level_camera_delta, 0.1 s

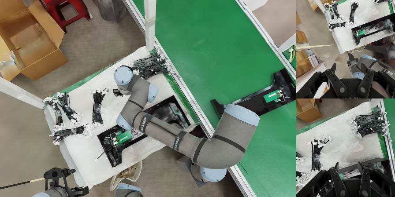R -101 1241 316, 0 100 0, 98 0 18, 67. L -295 1001 -139, 0 100 1, 99 0 17, 87. Camera 1421, 0 97 23, 100 0 0

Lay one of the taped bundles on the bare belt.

R381517466500521500501 L499500499500500500501
